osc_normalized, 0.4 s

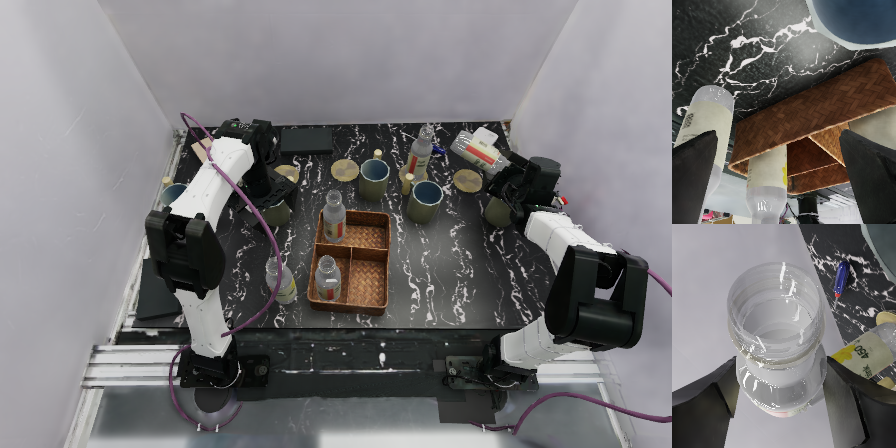R 476 -362 175, 88 -16 -45, -36 40 -84, 59. L 332 199 144, -2 0 -100, 76 -65 -2, 90. Camera -98 44 853, 50 1 -86, 1 -100 -1

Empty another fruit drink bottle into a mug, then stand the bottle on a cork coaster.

[0.062, -0.013, 0.043, -0.412, 0.170, 0.011, 0.60, 0.000, 0.000, 0.000, 0.000, 0.000, 0.000, -1.00]
